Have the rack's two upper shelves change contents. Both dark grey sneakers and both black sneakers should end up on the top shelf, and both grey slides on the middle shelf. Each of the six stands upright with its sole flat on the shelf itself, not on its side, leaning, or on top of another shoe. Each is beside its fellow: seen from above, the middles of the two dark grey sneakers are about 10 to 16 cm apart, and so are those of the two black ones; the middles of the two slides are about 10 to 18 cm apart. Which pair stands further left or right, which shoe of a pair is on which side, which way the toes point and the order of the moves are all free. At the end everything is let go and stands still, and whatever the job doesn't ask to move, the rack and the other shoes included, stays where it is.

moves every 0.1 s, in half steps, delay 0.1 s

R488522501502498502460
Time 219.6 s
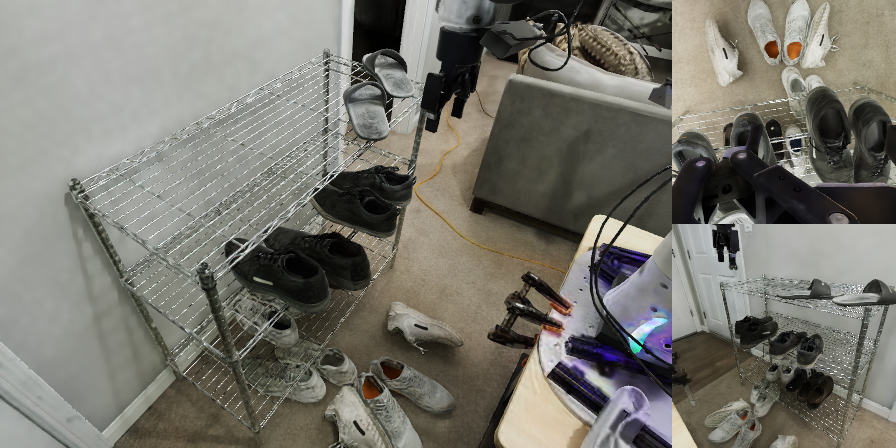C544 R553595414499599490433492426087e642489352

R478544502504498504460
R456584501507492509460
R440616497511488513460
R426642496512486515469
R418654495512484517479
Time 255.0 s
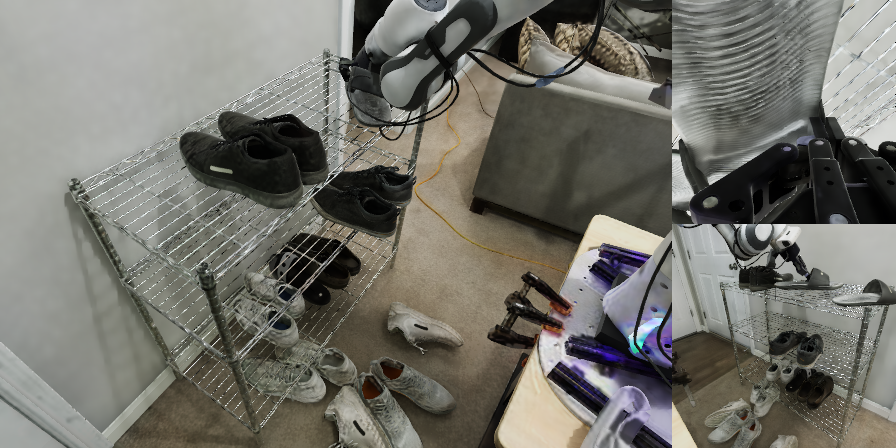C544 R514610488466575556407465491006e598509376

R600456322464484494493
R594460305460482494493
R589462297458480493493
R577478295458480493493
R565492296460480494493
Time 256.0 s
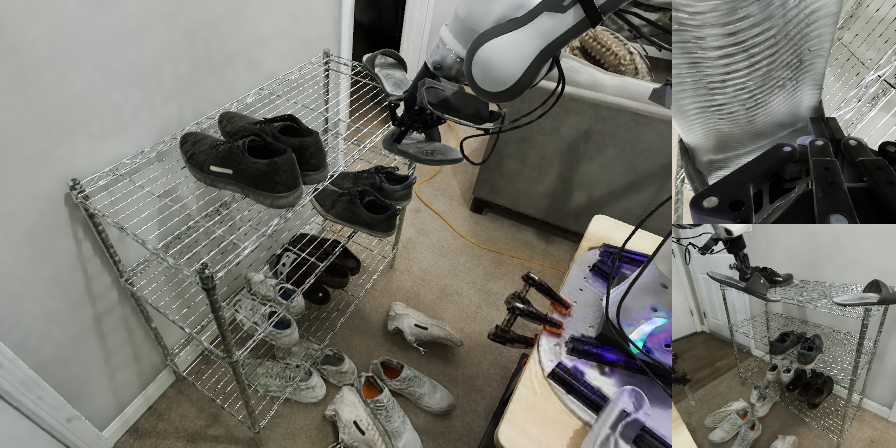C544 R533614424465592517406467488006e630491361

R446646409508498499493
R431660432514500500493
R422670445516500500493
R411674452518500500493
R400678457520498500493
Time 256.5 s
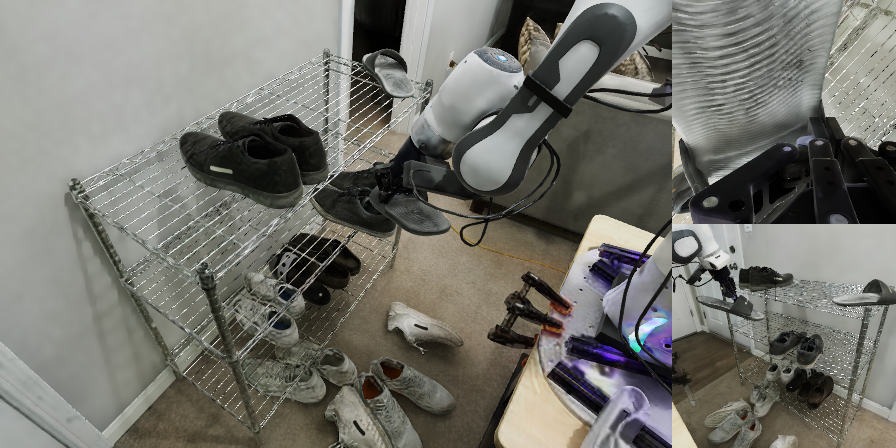C544 R526640406465591522407468485006e608499359

R384674457522494502493
R374672456522490504493
R362666456523482507493
R354660455523476507493
R340644456523466509493
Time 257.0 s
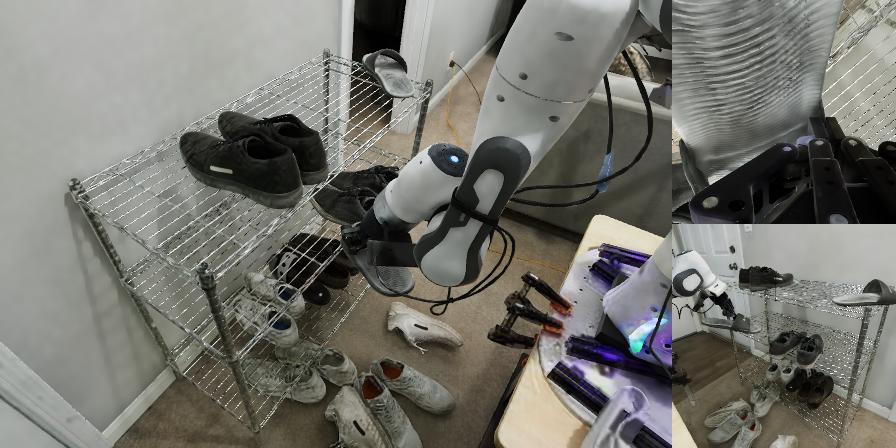C544 R508667395462588529409470473006e580521351

R330632457525458511493
R315606463525444513493
R307588466525434515493
R300570470522426517493
R298560473520424518493
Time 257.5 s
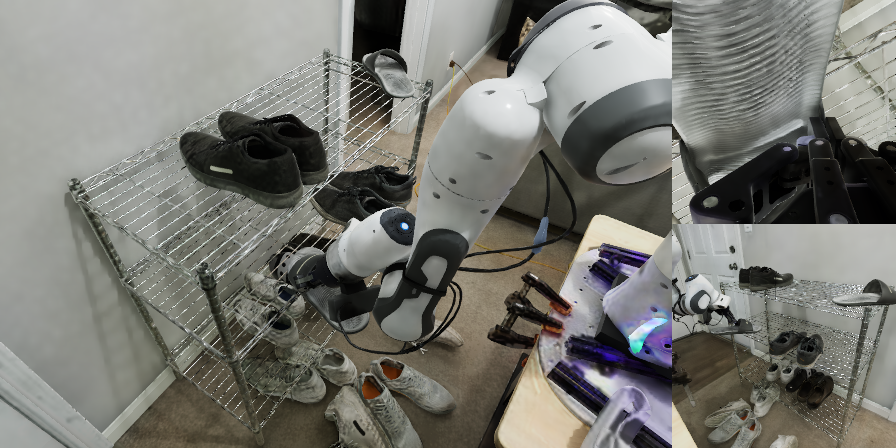C544 R479683383448582525425470441006e567546348

R313556481516430518493
R328554489514436518493
R367556501508454515494
R398558511505470511494
R434550513503484506494
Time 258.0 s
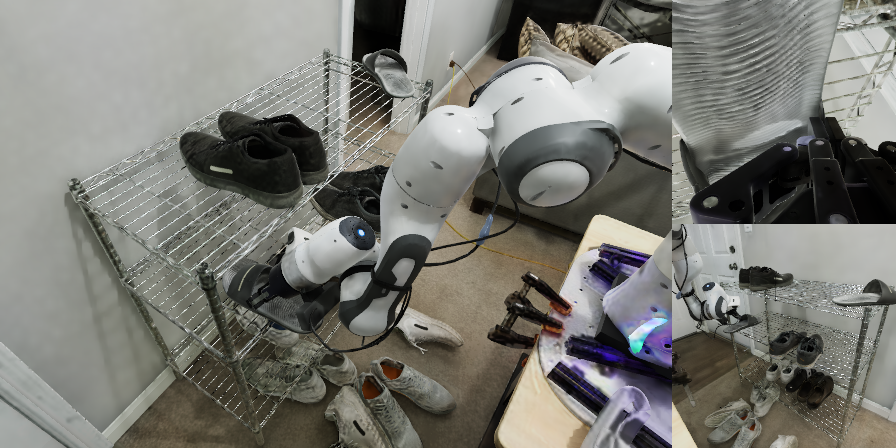C544 R453689380435575510453470417006e564564359

R457540509502490504494
R473530503502494502494
R482524500
R488520503
R489520505
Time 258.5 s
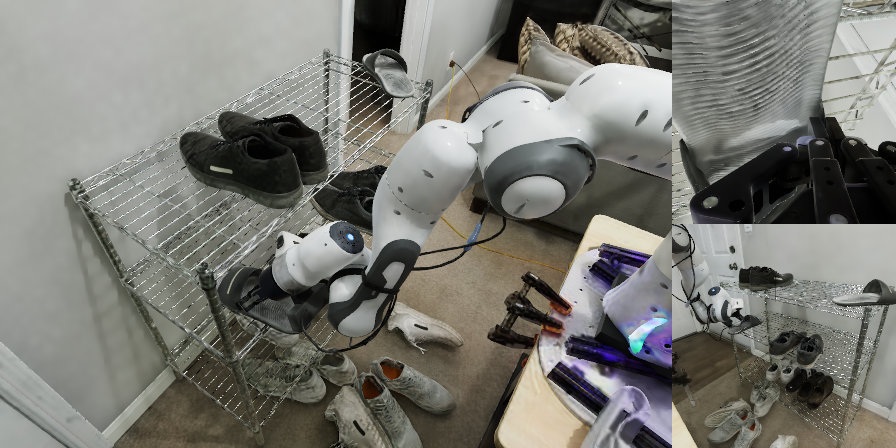C544 R449691380433574509456470415006e564572363

R491518505500496498525
R493516505500498500525
R495510506500498500524
R498508504500500500514
R500506500500500500505
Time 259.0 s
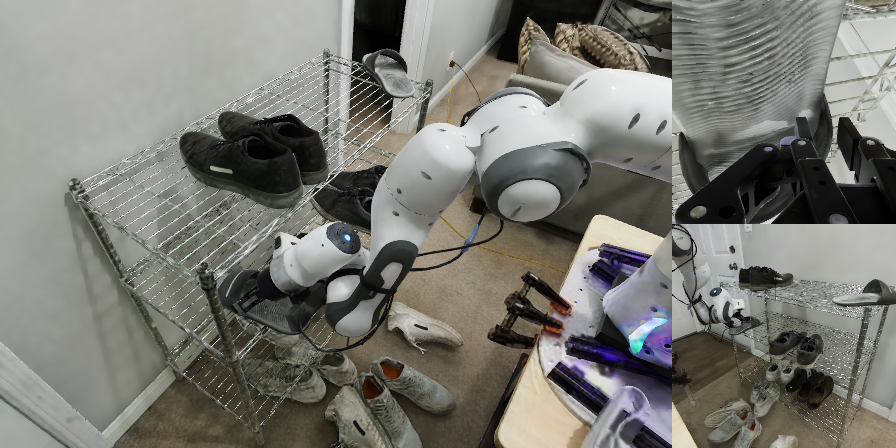C544 R448693381433574508457471415031e564574364

R502502496
R502500496
R502500496
R502500496
R504500498
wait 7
R524482485
R544466471
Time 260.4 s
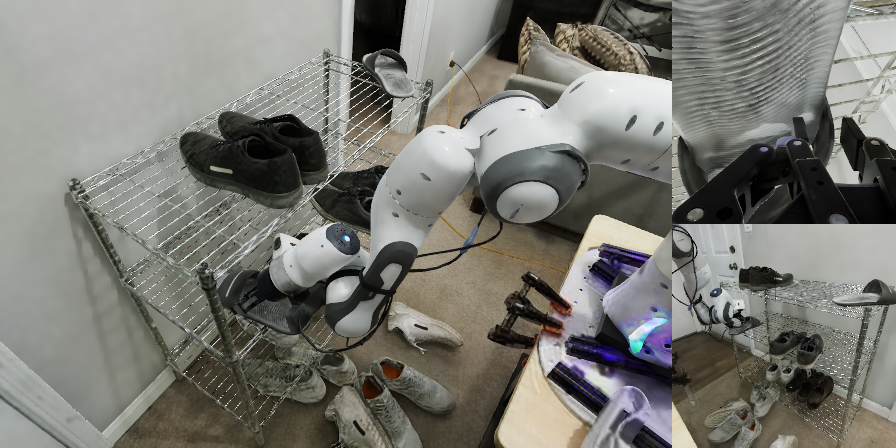C544 R448694381433574508457470415030e564573364

R585460461497498490500
R616454457496496481500
R654464469494494463500
R684476478491490451500
R698476508490488445500
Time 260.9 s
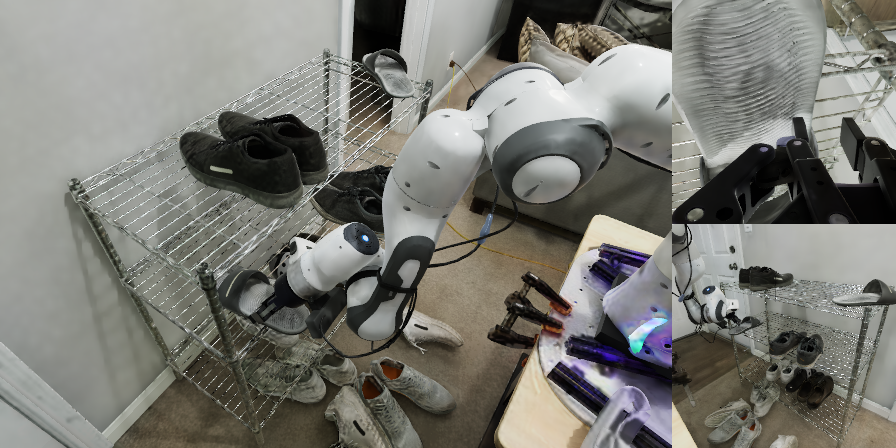C544 R465693374442581505457474414030e566560365

R699468536488488446500
R682446579491488459505
R667430607492490467505
R647418625494490477500
R630412631496492483500
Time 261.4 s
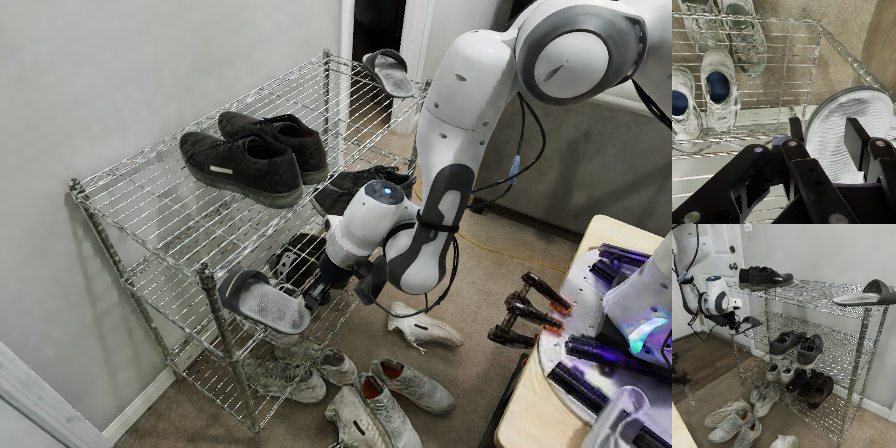C544 R496689388465594498455481413036e577540382

R616410636497492490500
R605410637499492494500
R599416640500492498500
R597420644502494500500
R594434649503496506500
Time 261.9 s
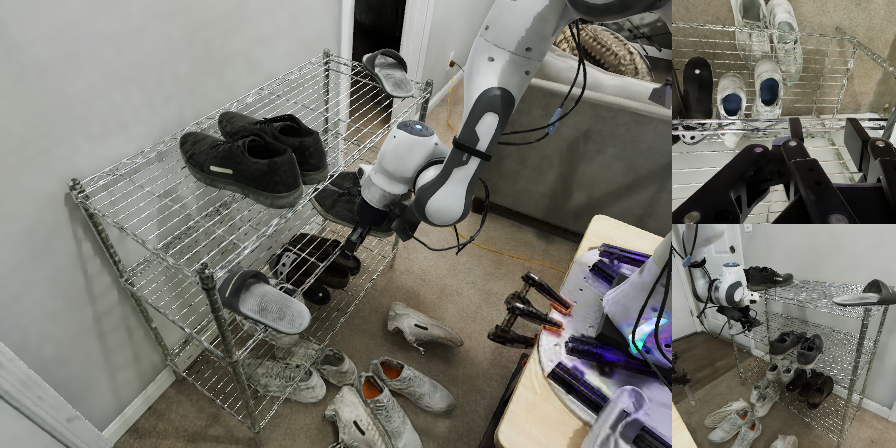C544 R516676416469595496457482412036e599529404

R592446653505496511500
R584470652508500519500
R576490651509502527500
R543510620509502527500
R510524590505500527500
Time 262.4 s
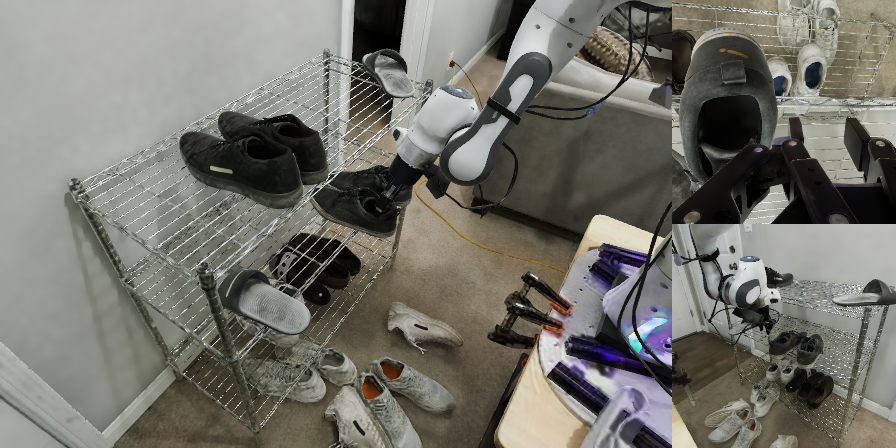C544 R532671442462593500457483411036e619527415

R484520553504500521500
R468508531502500514500
R466496520503500510500
R472488519503500508500
R478486520503500506500
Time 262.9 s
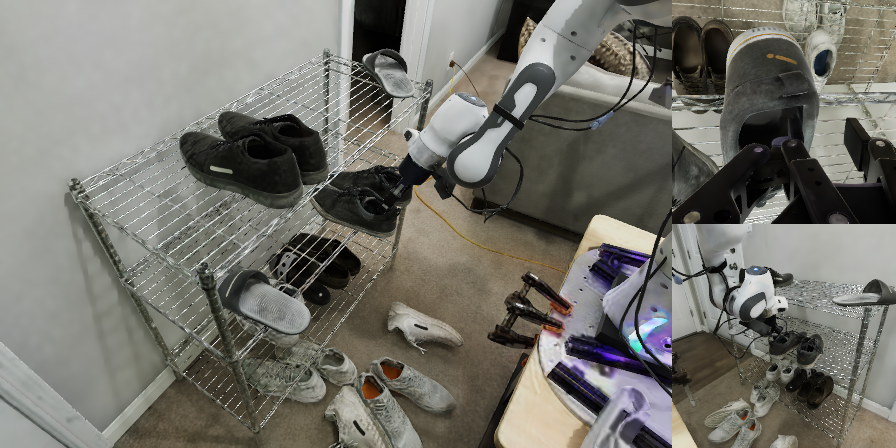C544 R534675448455590501458480411036e626534422

R482488520503500506500
R486492517503500506500
R493496511
R497500506
hold
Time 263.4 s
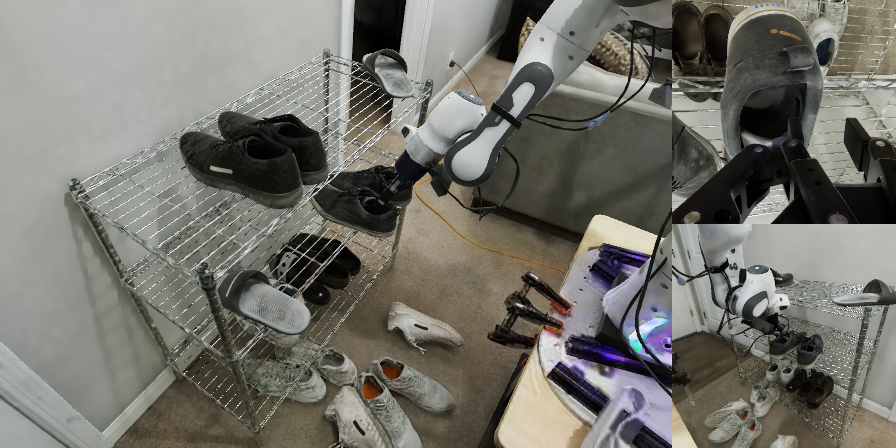C544 R532674451453588502459481411036e626535422

hold
hold
hold
hold
hold
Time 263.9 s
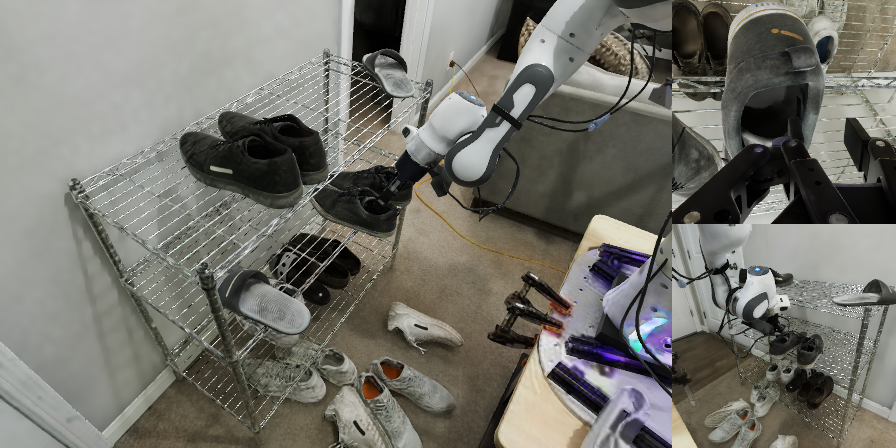C544 R532674451452588502459480411036e626536423

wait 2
R492520499
R482540500
R470562501
R459580503
R453586507
R453584509
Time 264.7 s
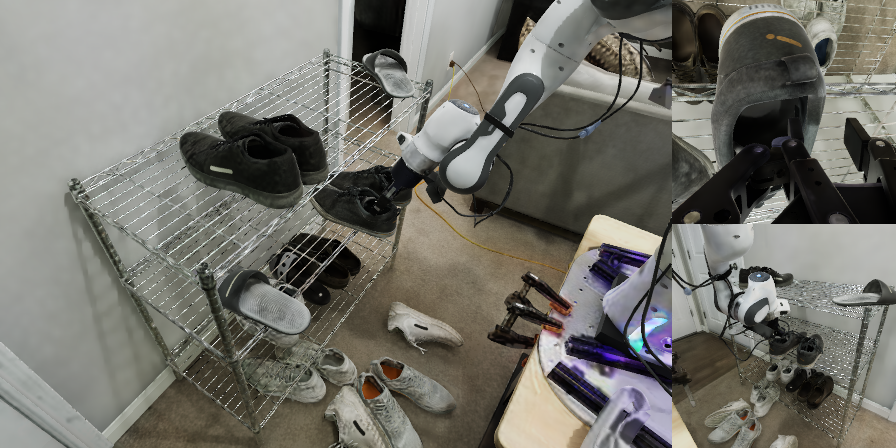C544 R528682450452588501460479411036e623542424

R460570512
R468556513
R480538514
R489526513
R493516511
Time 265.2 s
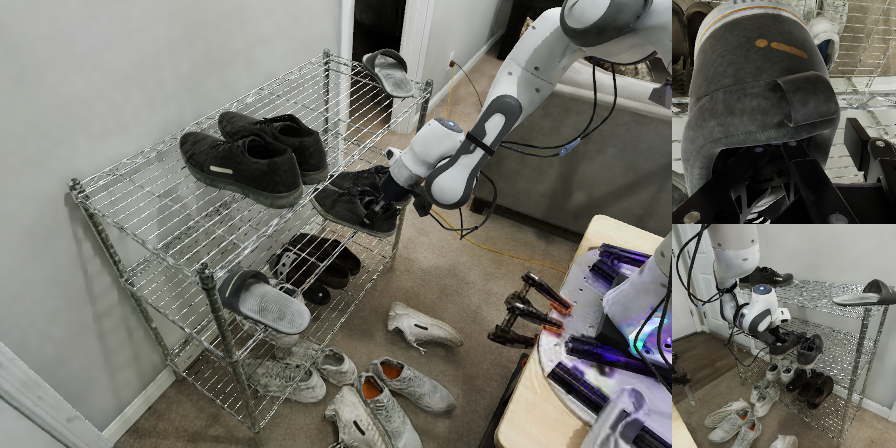C544 R523690450452588501460479411036e618551426

R495512509
R497510508
R497510508
R497510506502502496464
R497512506502502496464
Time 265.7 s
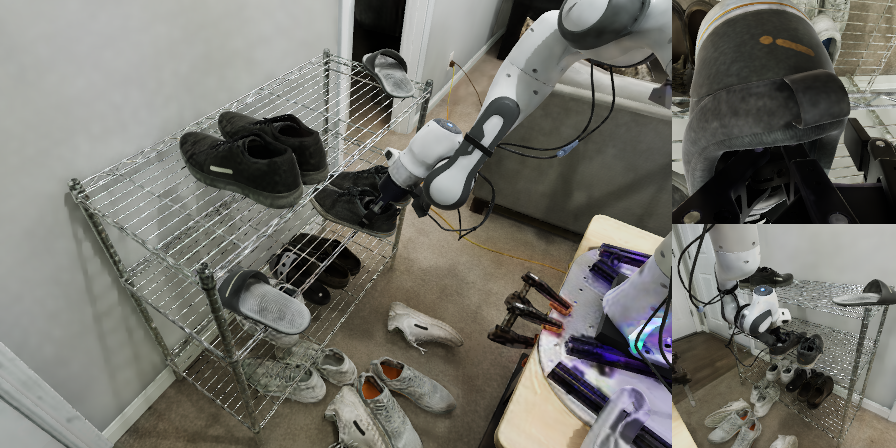C544 R523691451452588501460479411033e617552426

R498510504502500496467
R498506502502500498477
R500502502502500500487
R500500504500500500488
R498488496500500500488
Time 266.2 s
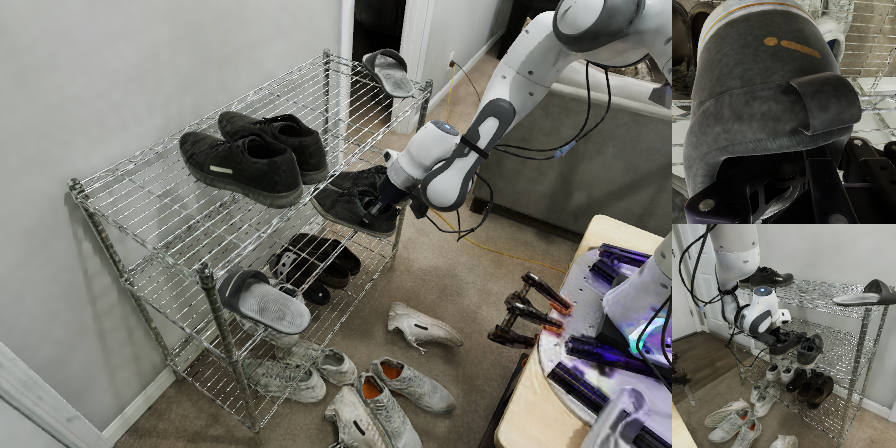C544 R522692451453588502459480411012e615551425

R497476490
R496456479
R493438471
R495440473
R500444482
R507454489
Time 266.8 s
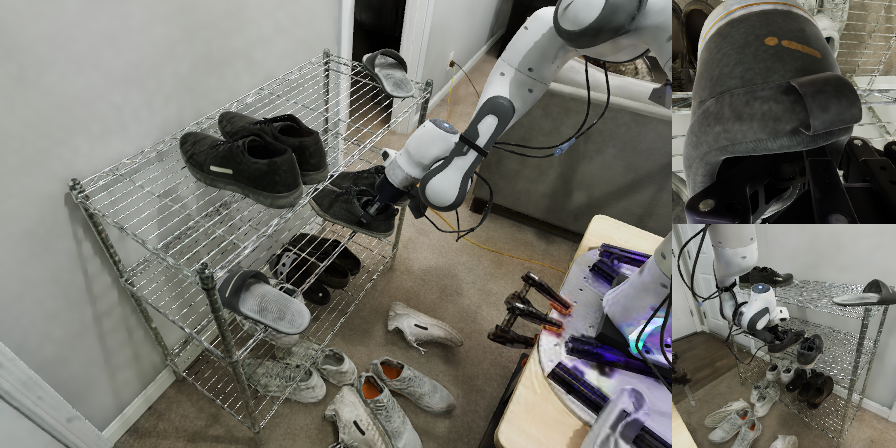C544 R520689448453588502460480411012e614549424

R511464493
R511470493
R511472495
R510474497
R508478499
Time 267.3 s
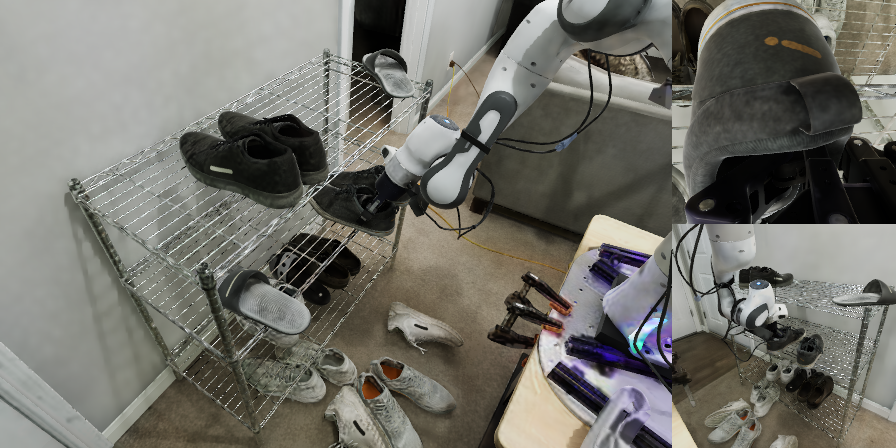C544 R521686447453588502459480411012e614546423

R506486501
R504494500
hold
R496504498
R492504497
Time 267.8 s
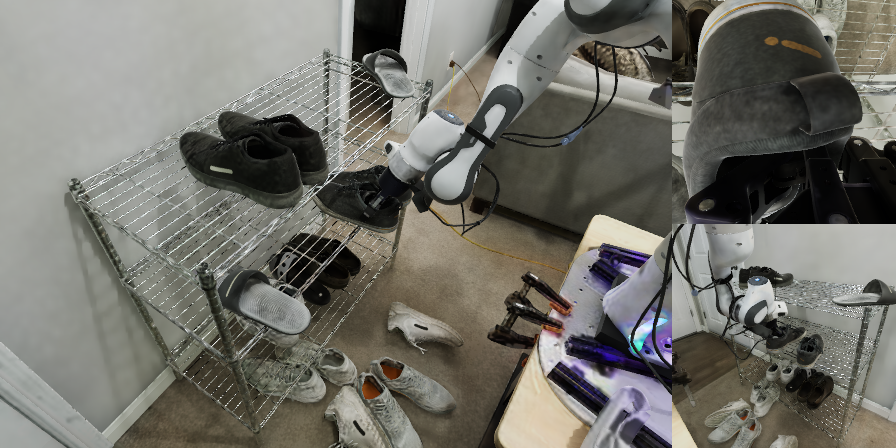C544 R522684447453588502459481411012e614543422

R492504499
R492504499
R494504501
R496506502
R498506502
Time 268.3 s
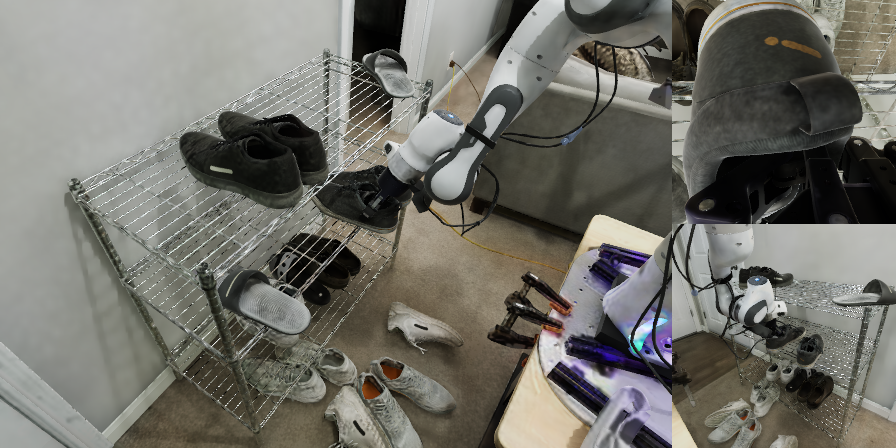C544 R522683447453588502459480411012e614543422

R498506504
R496504504
R496502504
R496502504
hold
hold
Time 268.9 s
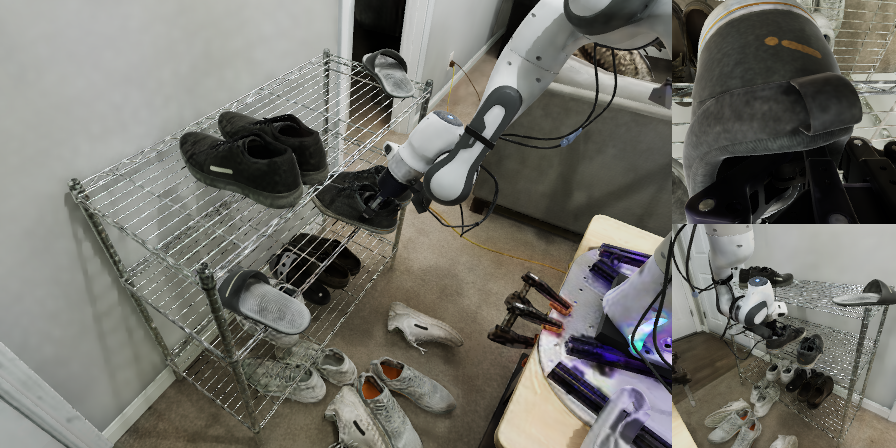C544 R521684447453588502458480411012e615544422

hold
hold
hold
R523486489500494498490
R545474479498492496490
R585446463499484494490
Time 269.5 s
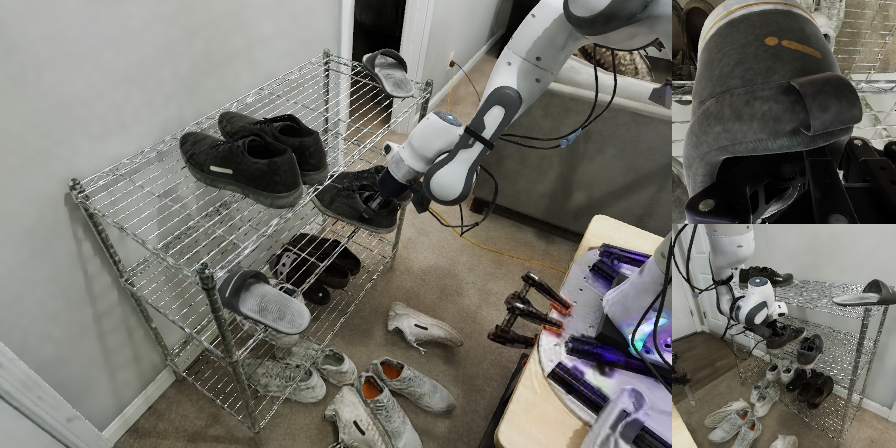C544 R522684447452588502460480411012e617543423

R622422449497478494490
R652400441497474492490
R670388435497470490490
R667386426499472488490
R658386419499472488490
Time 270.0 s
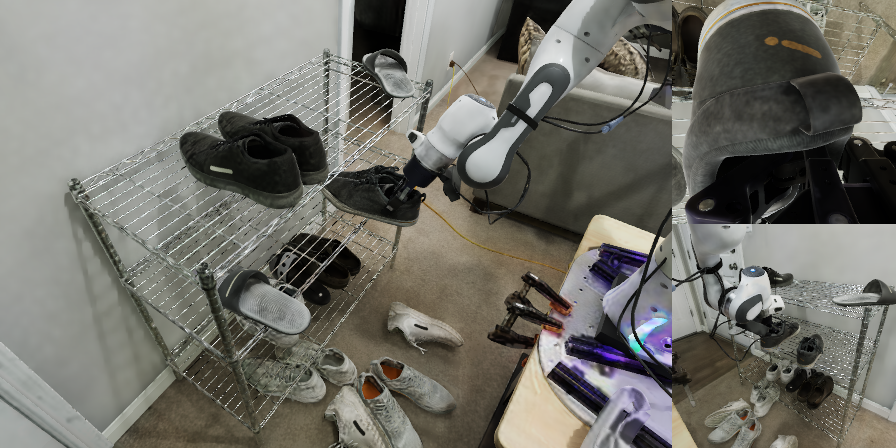C544 R541669441451587494473478406012e640533422

R637390411499476488490
R621394409499478488490
R607400409501482488490
R596406412501484488490
R588412415501488488490
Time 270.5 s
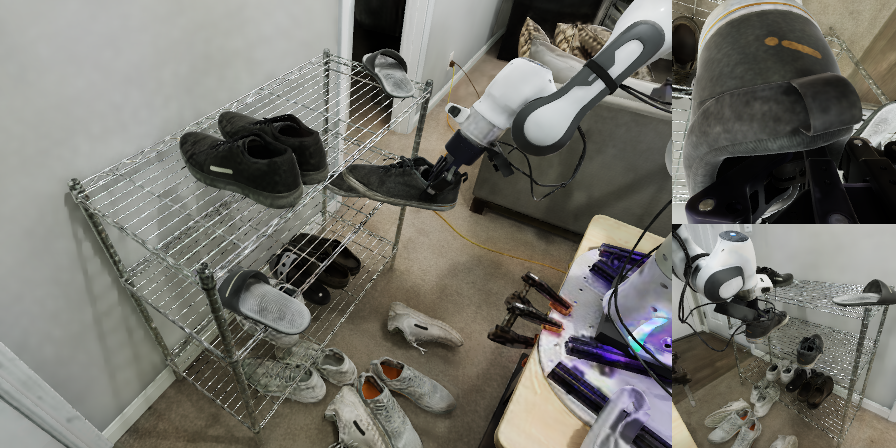C544 R558647430452587488485479403012e668519409

R580418416499490488490
R572420417499492490490
R564420417497494492490
R550408417497496494490
R533394417
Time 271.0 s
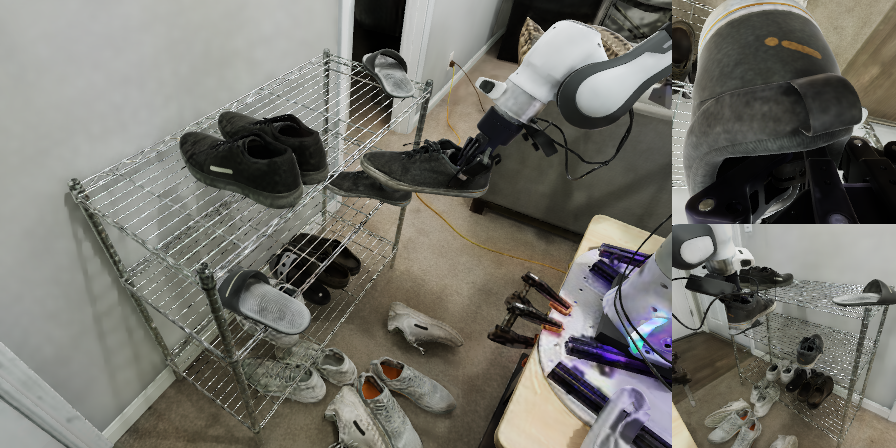C544 R568629419456589488489482402012e685511390

R493392439494502499490
R458394459494508503490
R412418496492514503490e481500530
R379440525492518501490e420478571
R355470554490520499490
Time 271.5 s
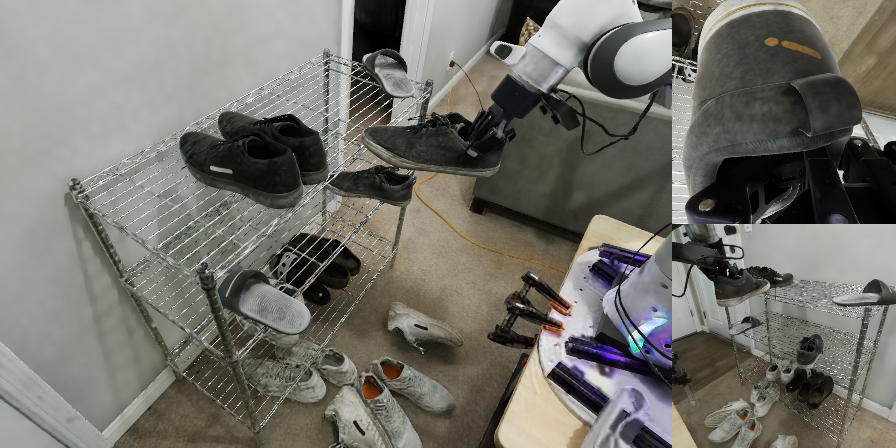C544 R562611416452587491487483402012e690511382

R339492575492522497490
R339514589495522493490
R348524596499522492490
R358526597503522490490
R369522596503522492490
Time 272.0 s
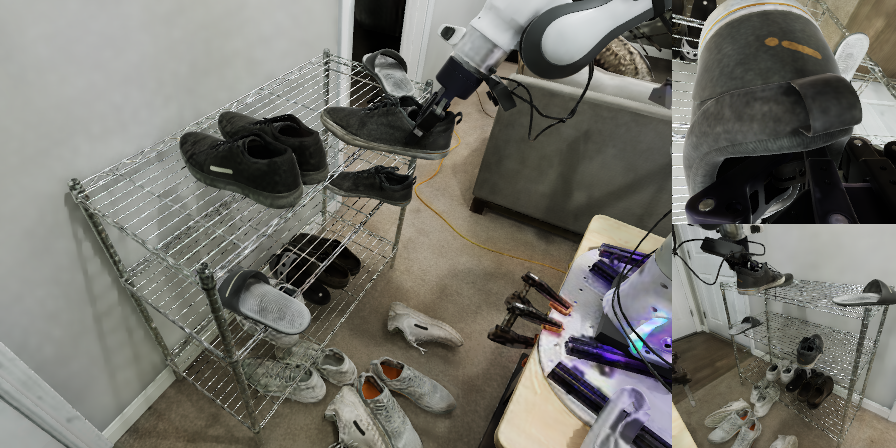C544 R535610429450586492478478405012e668508398

R373520592503524492490
R375516591503524494490
R369518594503524494490
R362518597502524496490
R365518594502522496490
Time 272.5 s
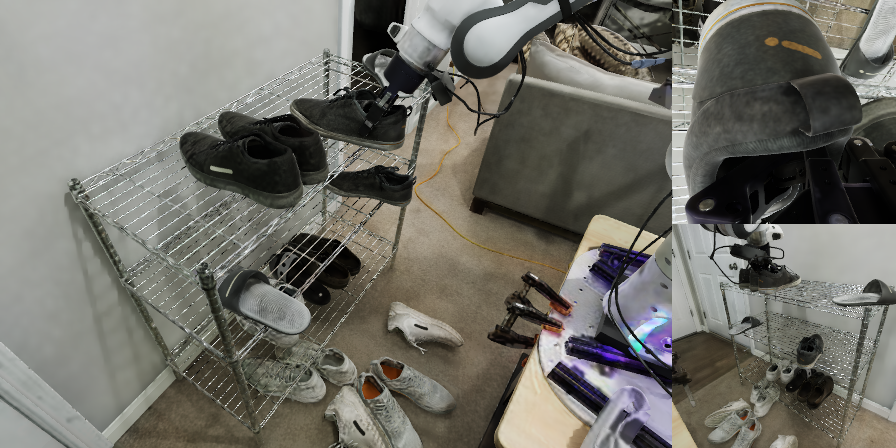C544 R513614445451587498467480408012e643511407

R370520586500520498490e370552528
R400530565498516498490e397550525
R428540546496512496490
R459536526494510495490
R478526516494508495490
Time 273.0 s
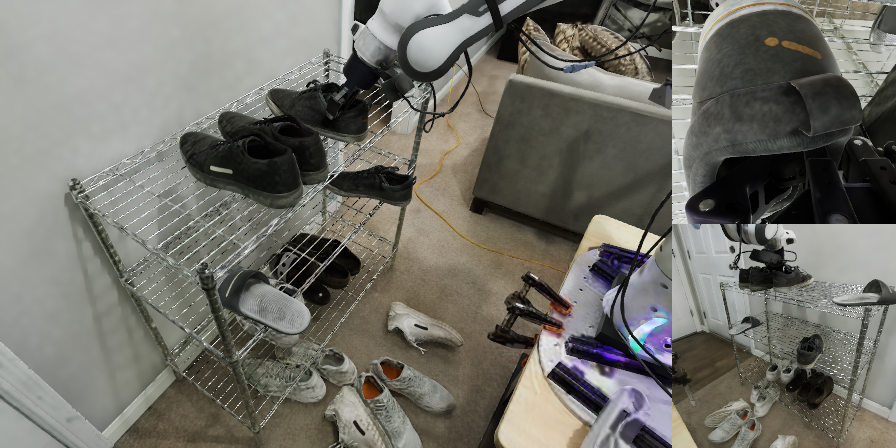C544 R495618456450587503460481410012e627518411

R491514509496506496490
R495508506499506494490
R498504502499504494490
R498504500499504494490
R498504498499504494519
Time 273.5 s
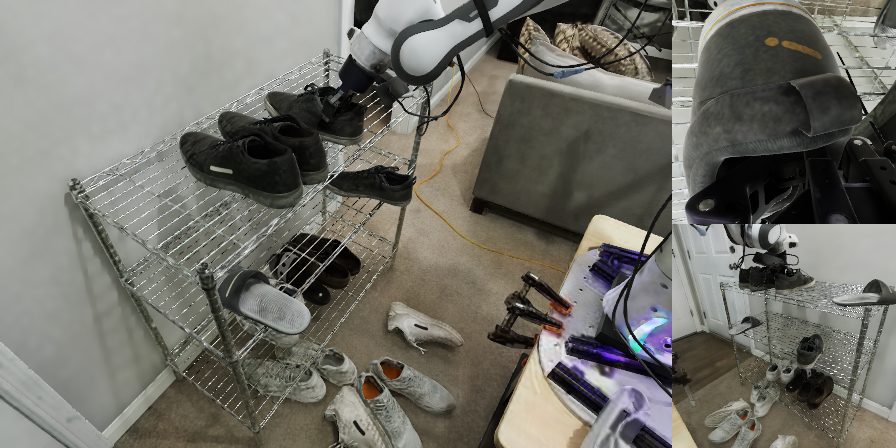C544 R494620457450586503460480411012e625520413

R498502498499504494519
R498502496498502496518
R507506495499502494510
R513510495
R514508498
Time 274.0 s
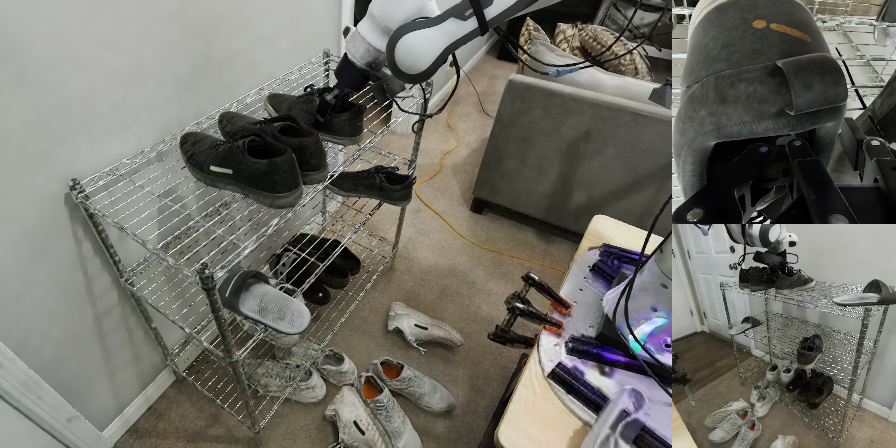C544 R493619457451587503458480411031e623520412

R510504499
R506502497
R505502494
R503502494
R503502494
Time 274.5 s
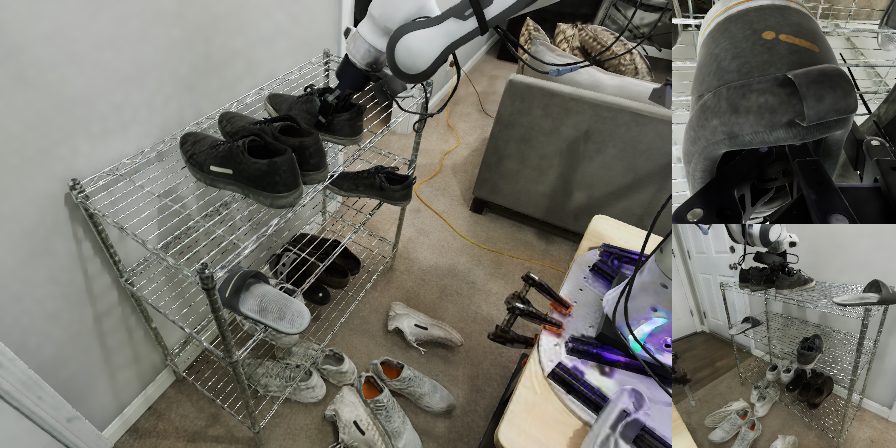C544 R494620458452588503457480412031e623520412

R502502496
hold
hold
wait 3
R512474501
R522450500
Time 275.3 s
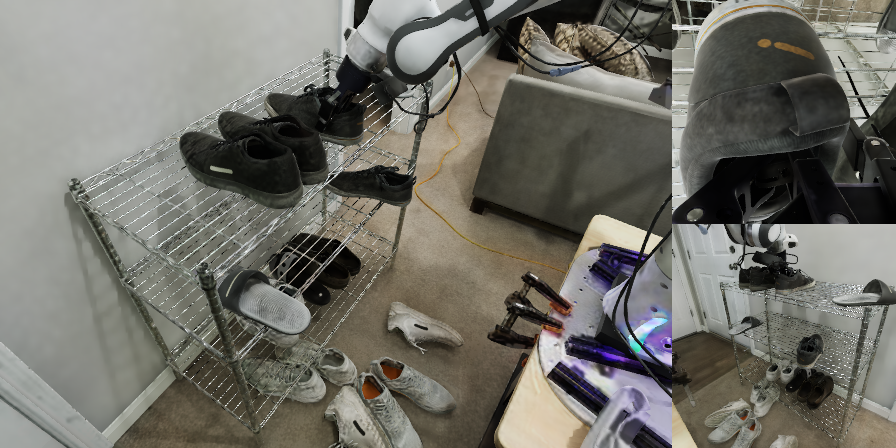C544 R494620457453588503457480412031e625518411

R542410503
R560378501502498502500
R568372526505506507500
R571376548511516513500
R562406590516530522500
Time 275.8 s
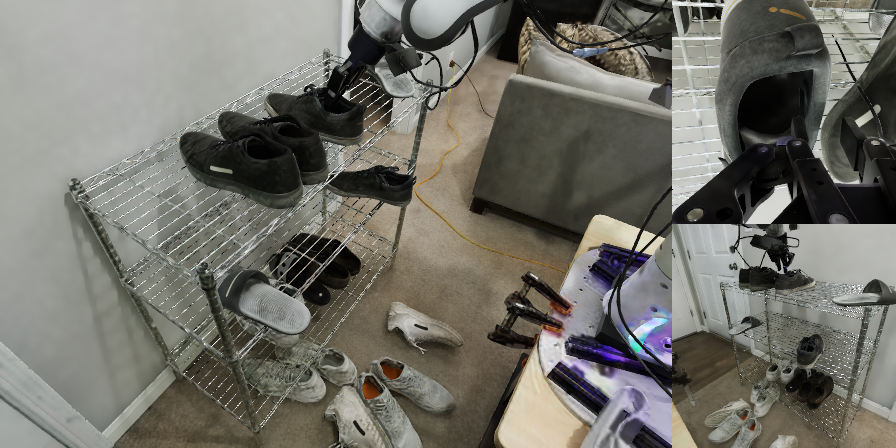C544 R502600461449586507454479414031e632511406

R551426620523540531500
R551458641522548533509
R554484651521550530509
R562512648516548522506
R565528642512546515500
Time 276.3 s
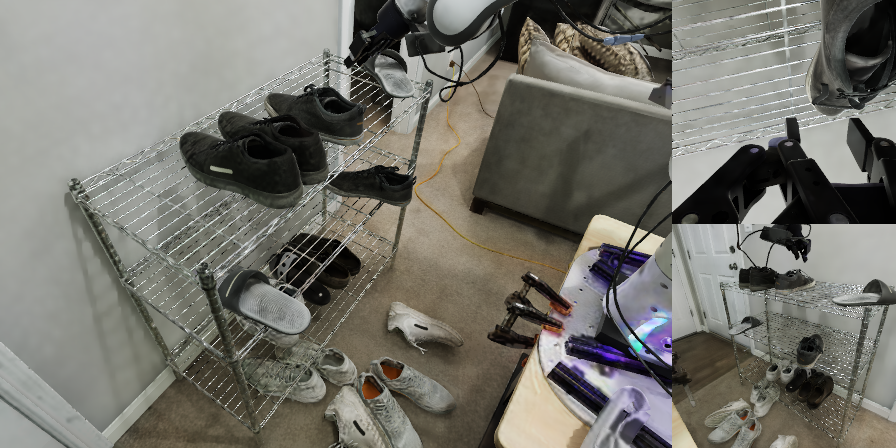C544 R514593488442574534433480428040e634507401

R565540636507544509500e446522512
R563544636505544507500
R559538635501546506500
R557536635500548504500
R550528632498550504500
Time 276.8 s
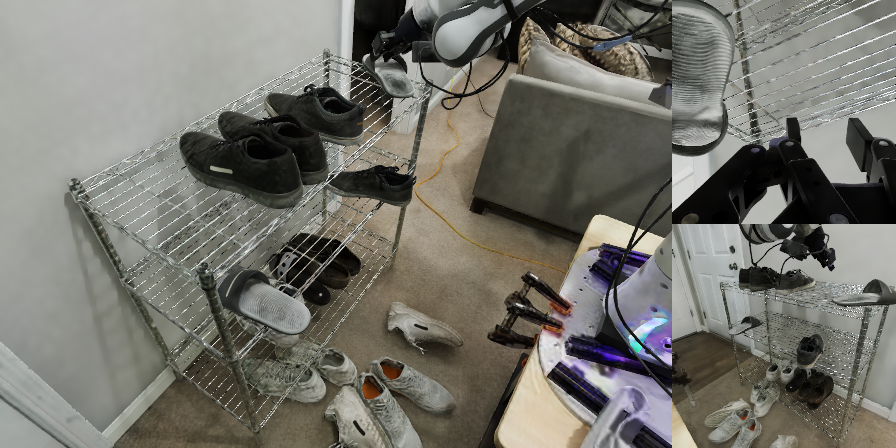C544 R532599514454571553415480452039e626509402

R540526631496552502500
R516536612496542502500
R493548596496532500500
R477554562496516500500
R473556539496508498500
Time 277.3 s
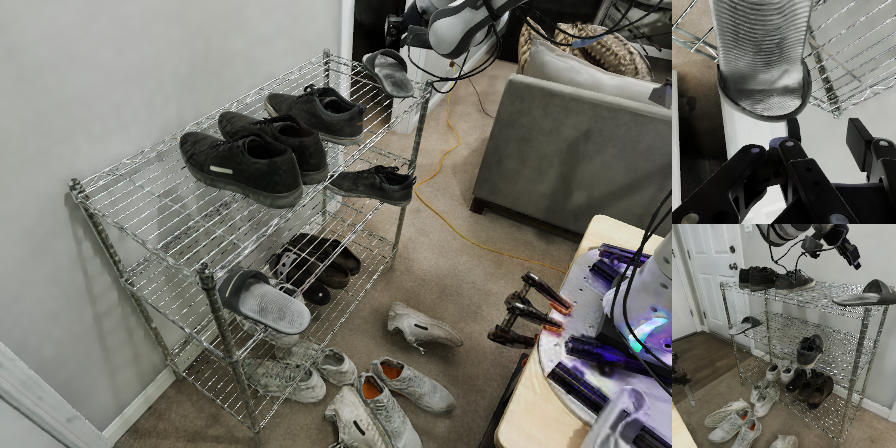C544 R541597533468570564405478476039e617513402

R475554521494502497500
R481550512494500495500
R481548508494498495500
R481548504494498495500
R483544504
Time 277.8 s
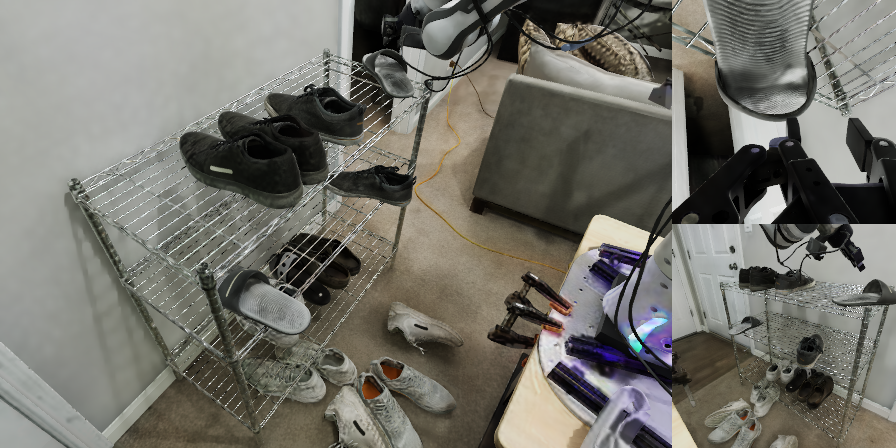C544 R539600535469571564405478478039e614517404

R488534503
R492520503
R498506502
hold
R502492498
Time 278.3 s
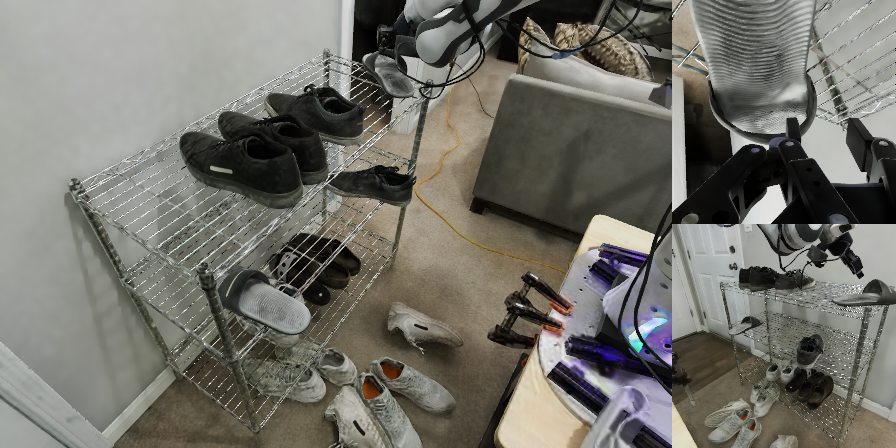C544 R537605536470572562405479478039e612520406

R504494496
R505496494
R507498495
R507498495
R507498495
R505498494
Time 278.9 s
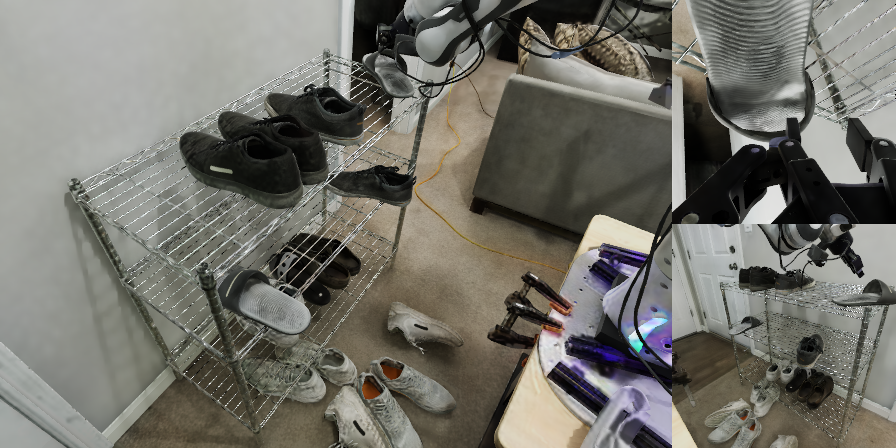C544 R537604536469572563405479478039e612520407

R505498494
R503500492
R503500492
R503502494
R502500496
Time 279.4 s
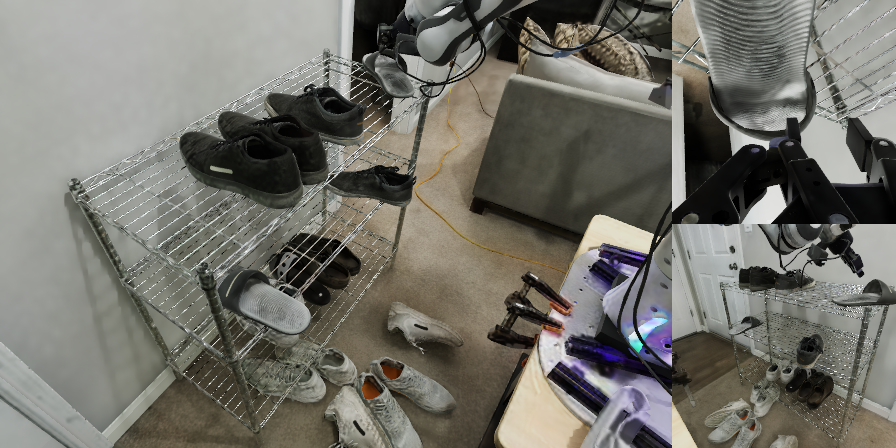C544 R537604536470572562405479477039e613519406

hold
hold
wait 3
R490518519
R480536534502498500500
R472556553
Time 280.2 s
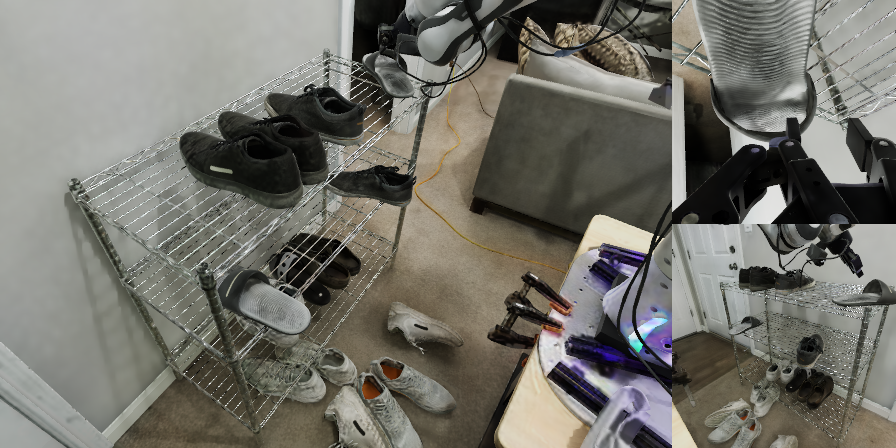C544 R538605535470572562405479478039e612521407

R462572570
R459576580
R457574582
R462560574
R465546564
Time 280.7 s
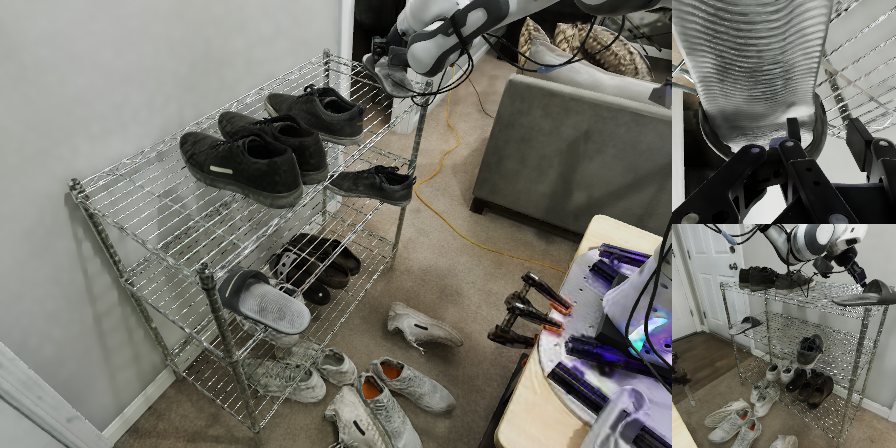C544 R534616543470573561405479478039e610530413

R472528549
R476516538
R481510528
R483508522
R486508519
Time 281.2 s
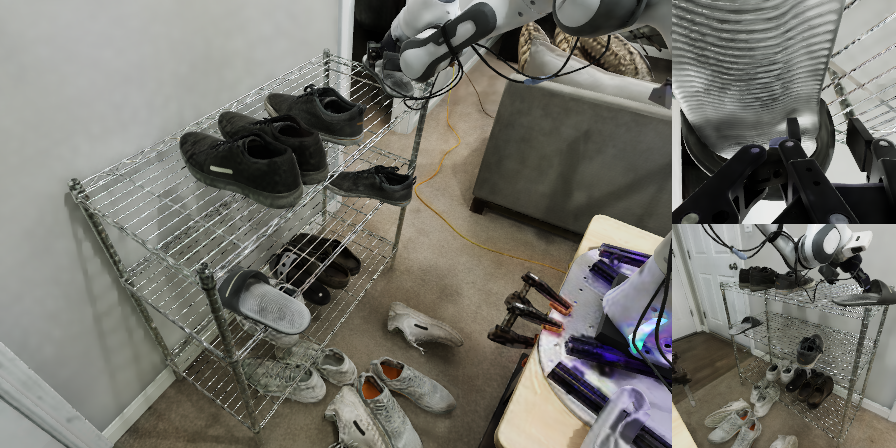C544 R532619547470572562405479478039e608538417

R486510517
R488508517502498500460
R490504513502498502460
R493500509500500502464
R495496506500500502474
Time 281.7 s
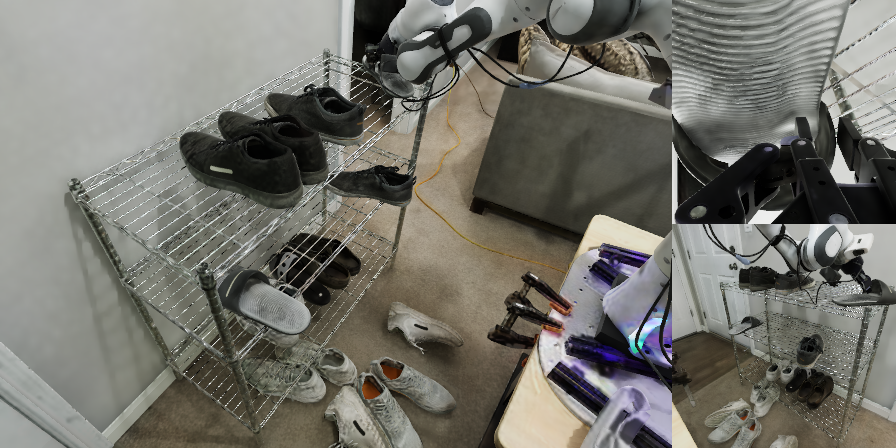C544 R531621549469572562405480476016e608541418

R498496502500500502484
R502498498500500500493
R502482498500500500493
R502468496500500500493
R502446496
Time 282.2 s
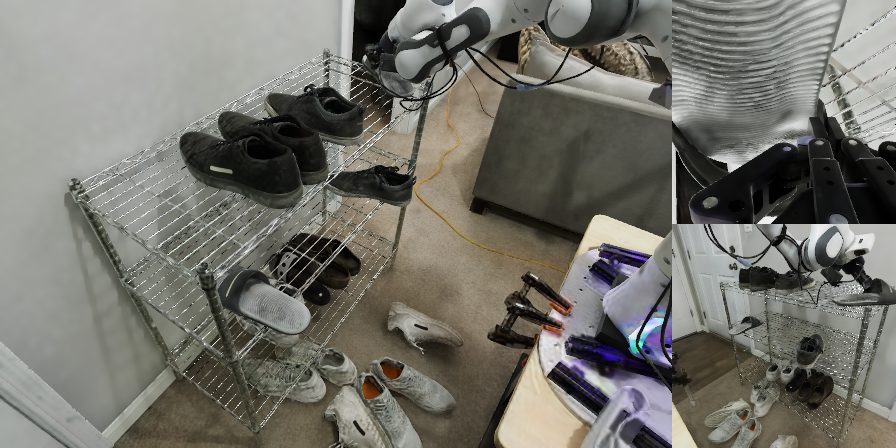C544 R530620550469572562405479477006e608541418

R503426494
R505436492
R505452489
R506474487
R506488487
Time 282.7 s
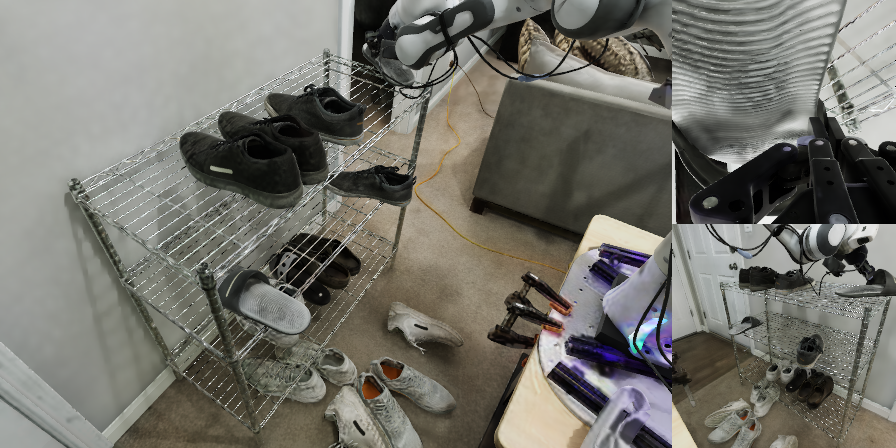C544 R530612551468571563405479477006e609539417

R506494487
R506492487
R506492487
R506492487
R505494489
R505496492
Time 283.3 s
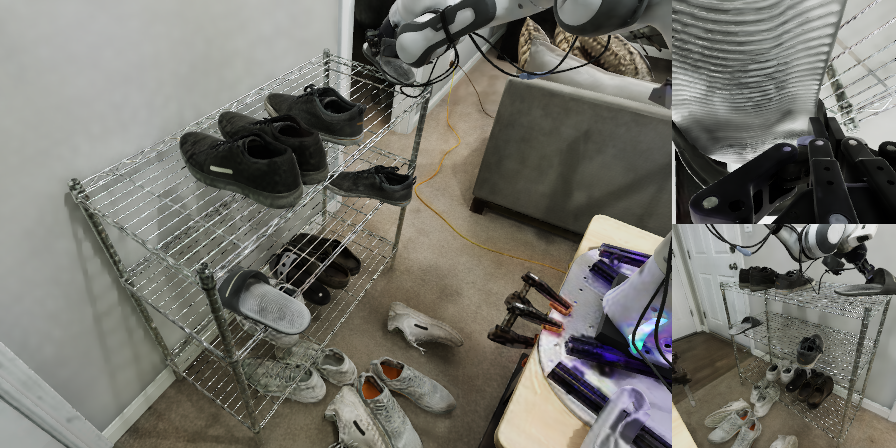C544 R530611550469572562405479476006e609537417

R502500496
hold
hold
hold
R500500504
